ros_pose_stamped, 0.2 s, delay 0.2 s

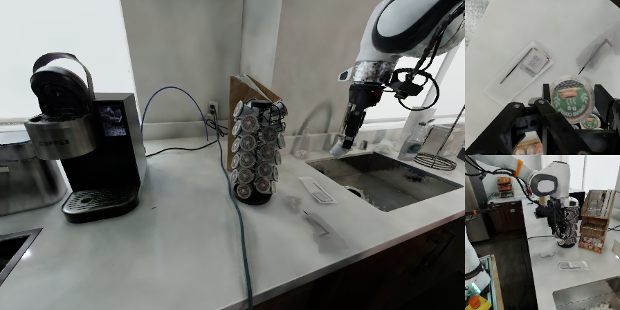R 475 -91 237, -2 6 -100, -30 95 6, 49. Camera 266 485 412, 74 -53 -41, -57 -82 4
pose: {position: {x: 0.4754, y: -0.0908, z: 0.2371}, orientation: {x: 0.152, y: -0.988, z: -0.029, w: 0.008}}
gripper: {position: 0.0495}

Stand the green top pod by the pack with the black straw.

pose: {position: {x: 0.4798, y: -0.1491, z: 0.1746}, orientation: {x: 0.111, y: -0.984, z: 0.005, w: 0.143}}
gripper: {position: 0.0095}
